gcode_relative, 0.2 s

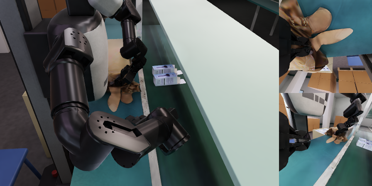R 175 -121 170, -42 78 -47, 39 -31 -87, 3. L 110 327 74, -60 27 -75, -73 20 65, 2. Camera 181 -809 818, 6 81 -58, 100 -7 0

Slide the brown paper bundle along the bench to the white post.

T1 G91 G1 X0.0 Y0.0 Z0.0 A0.0 B0.0 C0.0 S3.3
T2 G91 G1 X0.4 Y2.0 Z0.9 A0.4 B0.0 C0.1 S3.7
